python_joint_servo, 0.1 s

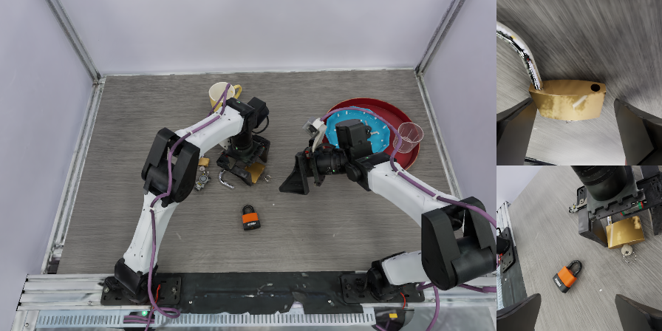R joints 19 79 44 -10 -51 -1, 252 -81 129, 18 88 -44, 73 -42 -54, 86. L joints -35 134 110 -66 2 -96, 347 10 13, -3 -2 -100, 87 -50 -2, 86. Camera -173 7 954, 49 2 -87, -1 -100 -3
right.servo_j([0.328, 1.377, 0.765, -0.171, -0.886, -0.015])
right.gripper.move(0.086)
left.servo_j([-0.612, 2.347, 1.916, -1.151, 0.038, -1.671])
left.gripper.move(0.086)

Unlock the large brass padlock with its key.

right.gripper.move(0.087)
left.servo_j([-0.612, 2.343, 1.931, -1.175, 0.037, -1.671])
left.gripper.move(0.087)
